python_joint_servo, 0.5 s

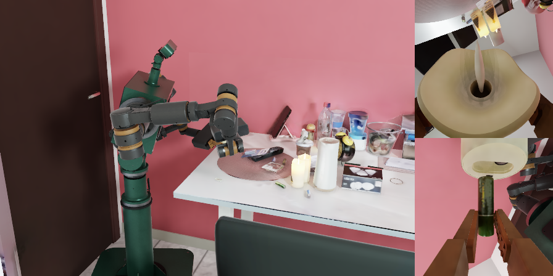R joints 26 78 122 101 69 61 -1, 397 28 220, -22 98 4, -96 -20 -21, 13. L joints -57 -129 141 -149 -19 58 -85, 403 94 109, 72 -69 9, 59 67 44, 52. Base. Camera 377 -1812 812, -3 94 -34, 100 3 0
right.servo_j([0.458, 1.364, 2.125, 1.765, 1.202, 1.066, -0.019])
right.gripper.move(0.013)
left.servo_j([-1.003, -2.243, 2.457, -2.608, -0.324, 1.014, -1.476])
left.gripper.move(0.052)
base.move(0.000, 0.000, 0.000)

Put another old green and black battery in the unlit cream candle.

right.servo_j([0.449, 1.370, 2.125, 1.759, 1.205, 1.066, -0.025])
right.gripper.move(0.009)
left.gripper.move(0.011)
base.move(0.000, 0.000, -0.001)
